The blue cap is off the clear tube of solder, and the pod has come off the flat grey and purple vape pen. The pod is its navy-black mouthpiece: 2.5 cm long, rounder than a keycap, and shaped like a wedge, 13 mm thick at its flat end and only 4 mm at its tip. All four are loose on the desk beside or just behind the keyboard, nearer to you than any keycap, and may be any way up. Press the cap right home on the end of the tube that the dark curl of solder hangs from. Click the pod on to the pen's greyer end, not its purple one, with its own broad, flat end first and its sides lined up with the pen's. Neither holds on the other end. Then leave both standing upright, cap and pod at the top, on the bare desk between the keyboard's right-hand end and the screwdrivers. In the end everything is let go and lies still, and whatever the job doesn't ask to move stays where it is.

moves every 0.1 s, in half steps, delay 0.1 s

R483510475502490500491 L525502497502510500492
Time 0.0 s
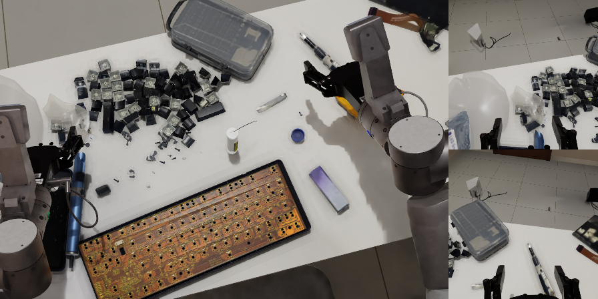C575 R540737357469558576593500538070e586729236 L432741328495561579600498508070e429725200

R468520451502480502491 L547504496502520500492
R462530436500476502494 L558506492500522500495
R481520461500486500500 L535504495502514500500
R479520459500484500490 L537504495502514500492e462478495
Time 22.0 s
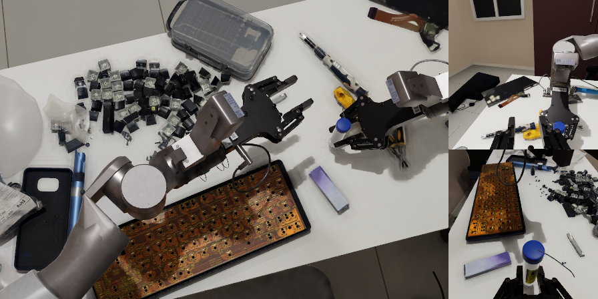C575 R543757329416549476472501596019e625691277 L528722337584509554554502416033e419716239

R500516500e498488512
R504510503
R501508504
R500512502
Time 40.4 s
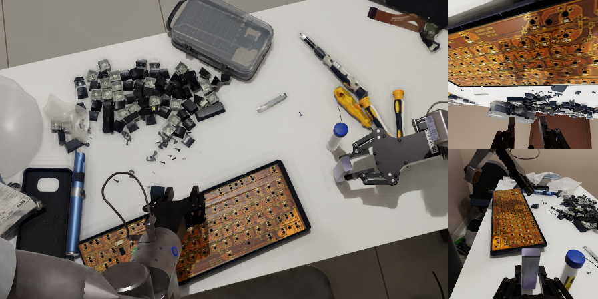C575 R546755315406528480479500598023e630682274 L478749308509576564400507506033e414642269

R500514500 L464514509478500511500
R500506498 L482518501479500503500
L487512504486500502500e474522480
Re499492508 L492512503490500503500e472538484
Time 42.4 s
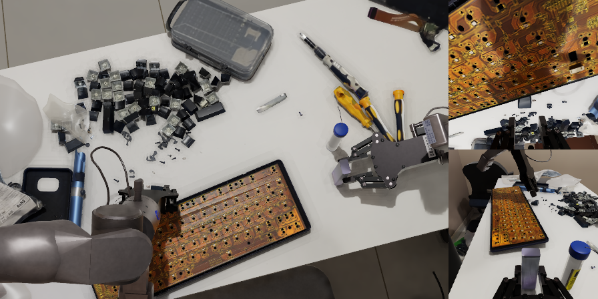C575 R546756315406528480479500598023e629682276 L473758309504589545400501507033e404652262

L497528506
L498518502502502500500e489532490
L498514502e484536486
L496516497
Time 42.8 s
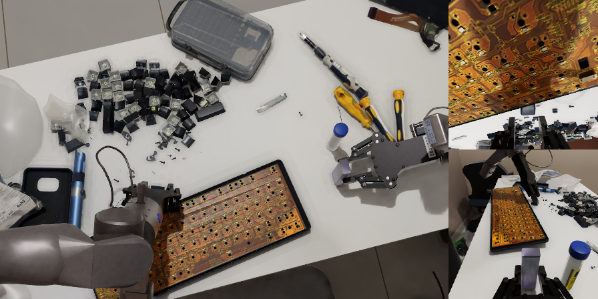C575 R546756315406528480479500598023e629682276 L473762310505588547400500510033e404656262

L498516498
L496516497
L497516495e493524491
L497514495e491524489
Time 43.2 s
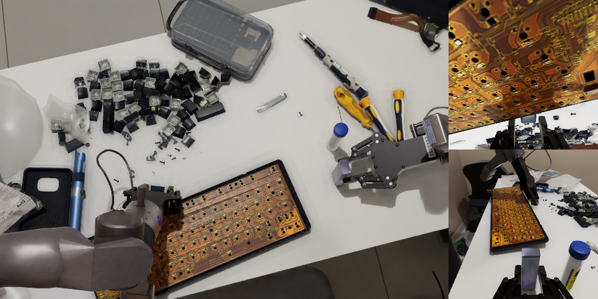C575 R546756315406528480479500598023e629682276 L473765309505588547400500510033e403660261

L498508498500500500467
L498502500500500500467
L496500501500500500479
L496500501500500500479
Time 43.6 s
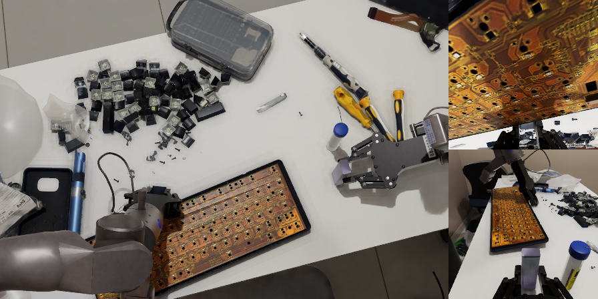C575 R546756315406528480479500598023e629682276 L473766309505588547400501510021e402662260

L496500501500500500479
hold
hold
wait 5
L502496502
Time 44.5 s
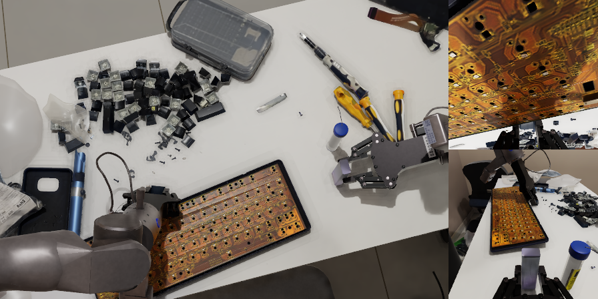C575 R546756315406528480479500598023e629682276 L472766309505588547400501510021e402662260

L502492502
L502492502
L502496502
hold
hold
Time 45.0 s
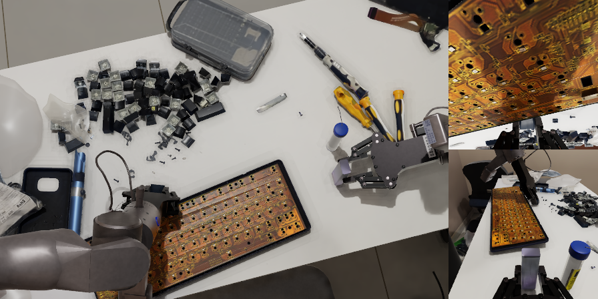C575 R546756315406528480479500598023e629682276 L472765309505588547400501510021e401661259

L503476505497494495490
L505452509493490491490
L520448515488486484490
L533460511483482479490
L539472511483480477490
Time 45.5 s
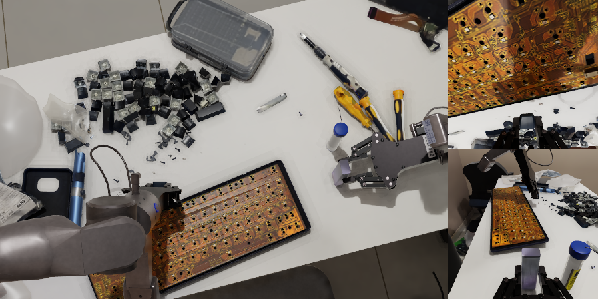C575 R546756315406528480479500598023e629682276 L475757310510592537401511498021e400659258

L541480510483480477490
L544484506483480477490
L544484504481478477490
L544486506481478477490
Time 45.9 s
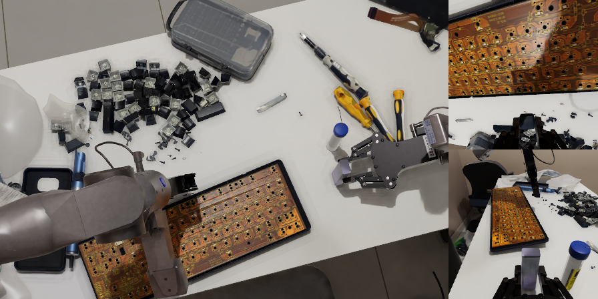C575 R546756315406528480479500598023e629682276 L484754310520594526406526480021e401660259

L543486508483480477490
L542486504481478475490
L542486504481478477490
L542486506481478477490
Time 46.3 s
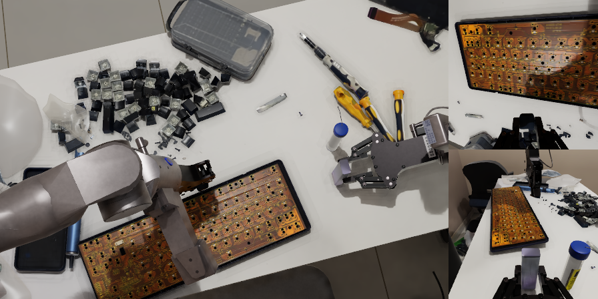C575 R546756315406528480479500598023e629682276 L492751311533593517416537461021e402663260

L544486504481480477490
L542488504481480477490
L542488504481478477490
L542488504479478477490
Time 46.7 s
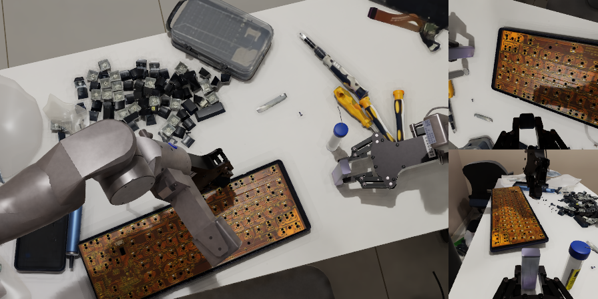C575 R546756315406528480479500598023e629682276 L500748311545589511428543446021e403666261

L544486502479478477490
L544486504481478477490e506538499
L544488502481480477490e506540497
L544488500479480477490
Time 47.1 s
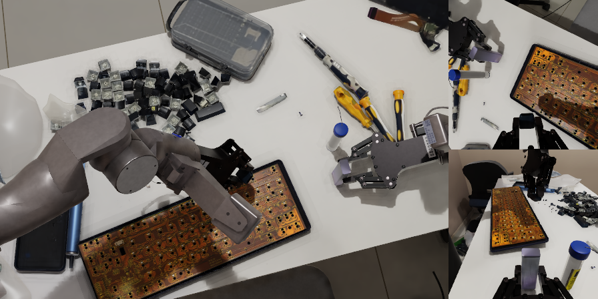C575 R546756315406528480479500598023e629682276 L509745312558581506445544429021e405672261

L544488502479478477490
L544488504479478477490
L544488502479478477490
L546486502479478477490
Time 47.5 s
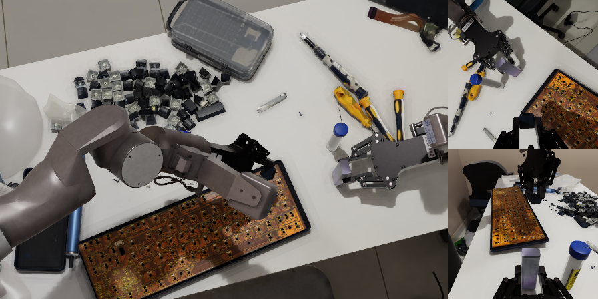C575 R546756315406528480479500598023e629682276 L519742312571570505468539414021e406679261

L546488500479480477490
L546488500481480477490
L546488500479480477490
L547486498479480477490
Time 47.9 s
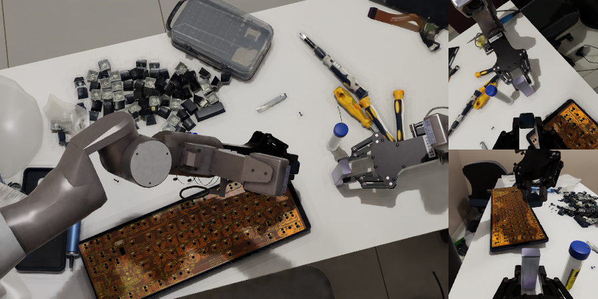C575 R546756315406528480479500598023e629682276 L528739313581558507487529405021e409686260

L546488500479478477490
L547488498479480477490
L549486497479480477490
L544492500481482479490
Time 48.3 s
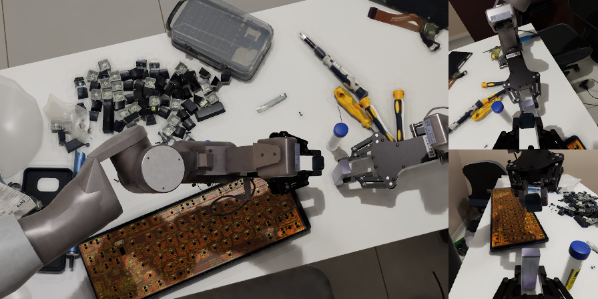C575 R546756315406528480479500598023e629682276 L537736314588545513507515401021e412693258

L539498497484486482490
L532500500486488486490e522540487
L520500499491492491490e516528490
L516504502495494493490
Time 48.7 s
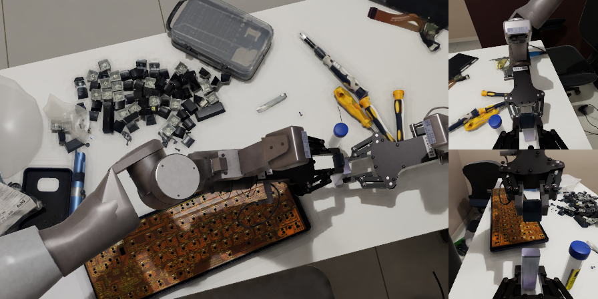C575 R546756315406528480479500598023e629682276 L543735314591537517516505402021e415700257

L514508502497496495490
L514508500495498495490
L514508502495498495490
L514510504497496495490
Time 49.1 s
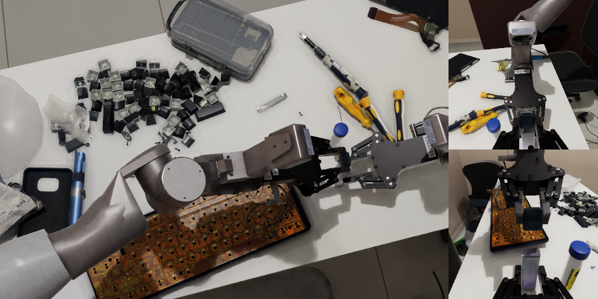C575 R546756315406528480479500598023e629682276 L545737315592535518519502402021e417702256

L514508502497496495490
L508506499
L504500499
hold
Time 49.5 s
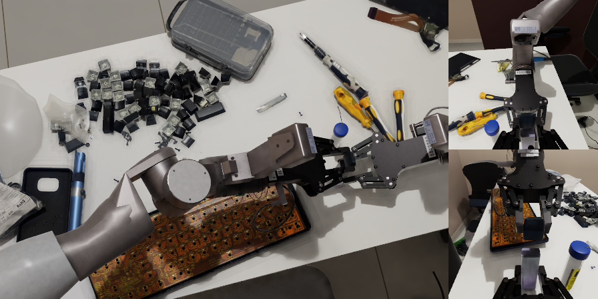C575 R546756315406528480479500598023e629682276 L547738315592534519520501402021e419704256

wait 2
L502502498499500494490
L502506498501500490490
L498512498501498490490
L498514498501500490490
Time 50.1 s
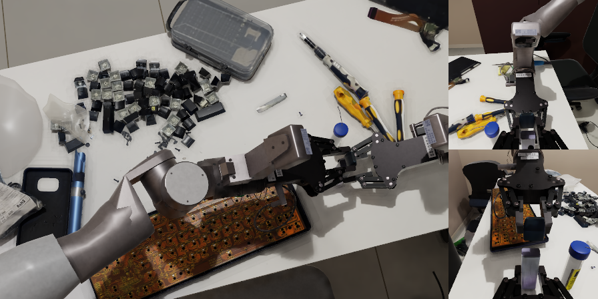C575 R546756315406528480479500598023e629682276 L547738315594528520521500402021e419705255

L498512498
L498510498
L501502496
hold
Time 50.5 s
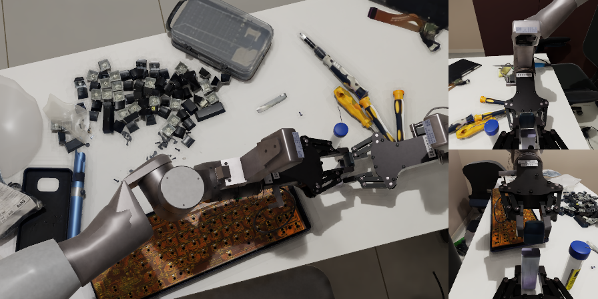C575 R546756315406528480479500598023e629682276 L547739315594526520521500402021e419706253

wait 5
L500504500
L498510500
L498514502
L500514502
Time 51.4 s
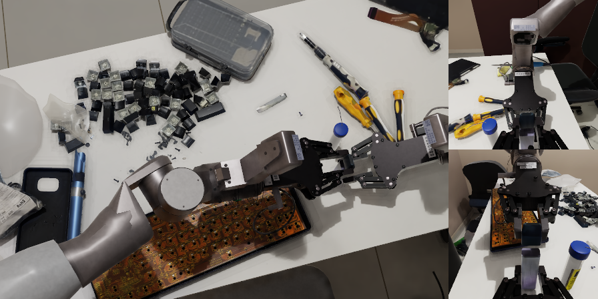C575 R546756315406528480479500598023e629682276 L547741315595526520521500402021e420707253

L500512502
L500512500
L500514500
L500516500
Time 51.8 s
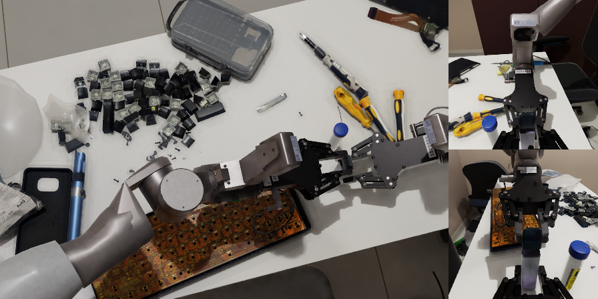C575 R546756315406528480479500598023e629682276 L547743315595525520521500402021e420707253

L500514500
L500514500
L500518500
L500520500
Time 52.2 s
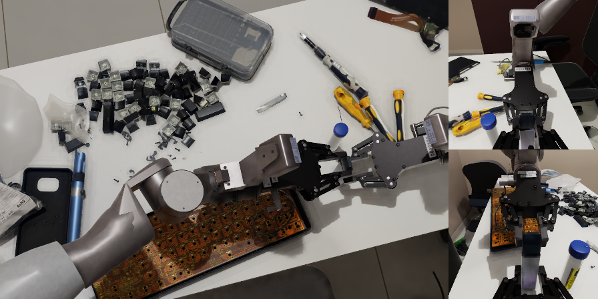C575 R546756315406528480479500598023e629682276 L547744315595525520520501402022e421708253

L500522500
L500520500
L500500500500500500490
L500500500
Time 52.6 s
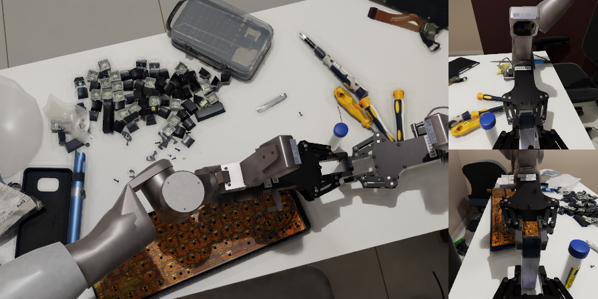C575 R547756315406528480479500598023e629682276 L547745315595524520520501402021e421708253

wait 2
L500498502
L500494502
L500494502
L500496502
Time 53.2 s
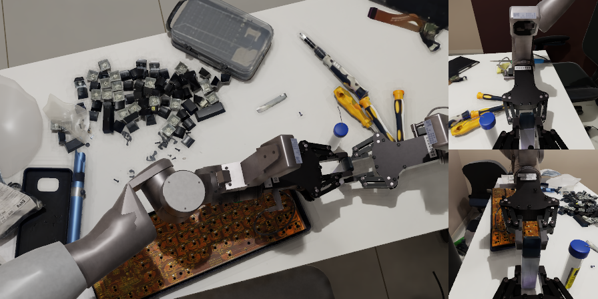C575 R546756315406528480479500598023e629682276 L547745315595525520520500402021e421708253

L500496502
L500496502
L500496502
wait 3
L500498500500500498514
L500498500500500498514
L500498500500500500511
L500504498
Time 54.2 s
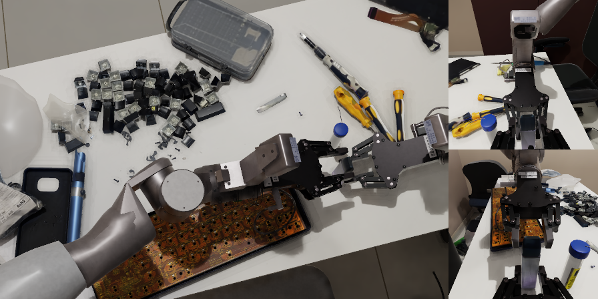C575 R546756315406528480479500598023e629682276 L547744315595524520520500402033e421708253

hold
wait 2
R500500500500500500514
R498500500500500500513
R498500500500500500511
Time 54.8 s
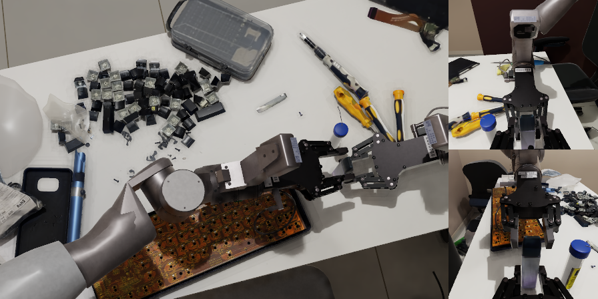C575 R547757315406529480479501598033e629682276 L547744315595524520520500402033e421708253

R497496504
R497496504
R497496504
hold
R519490507 L474490496
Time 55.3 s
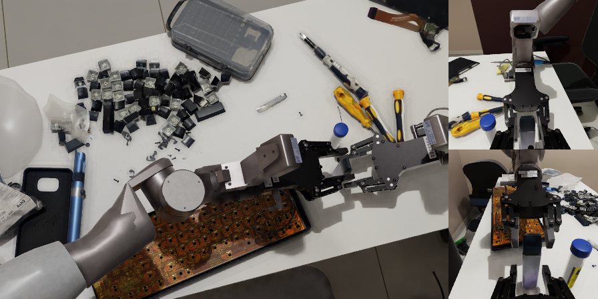C575 R546757315406528480479500598035e630682275 L547744315595524520520500402033e419707252

R541480510 L451478491
R559466514 L433458491
R560454516 L429442488
R558442516 L425434488
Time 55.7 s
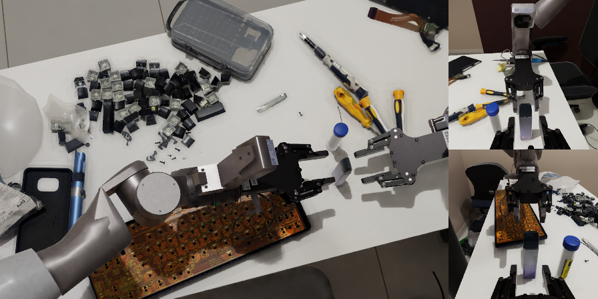C575 R556750317406528479479501598035e632678273 L535737312595525519520500402033e411703248

R556434516 L423430487
R535458509 L454456494
R511486506 L484482500e492498487
L500496498e501508494
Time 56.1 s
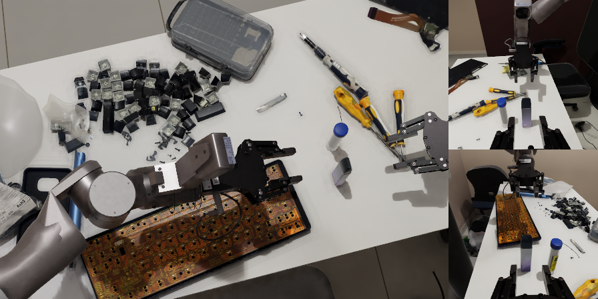C575 R563742319406528480479500598035e635673271 L526729311595525520520501402033e403698243

hold
hold
hold
hold
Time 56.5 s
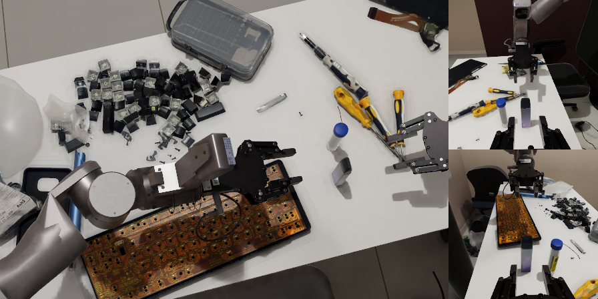C575 R563742319406528480479500598035e635673271 L526729311595525520520500402033e403698242

hold
hold
hold
hold
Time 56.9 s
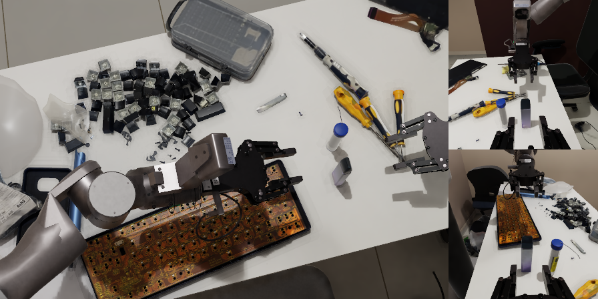C575 R563742319406528480479500598035e635673271 L526729311595524520520500402033e403698242

hold
hold
hold
hold
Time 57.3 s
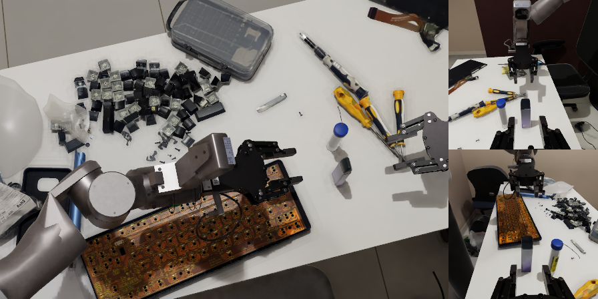C575 R563742319406528480479500598035e635673271 L526729311595524520520500402033e403698242

hold
hold
hold
hold
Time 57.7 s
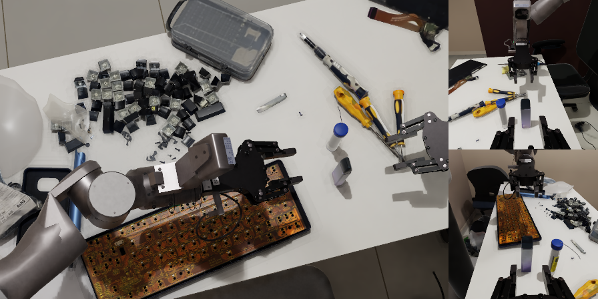C575 R563742319406528480479500598035e635673271 L526729311595524520520500402033e403698242

done
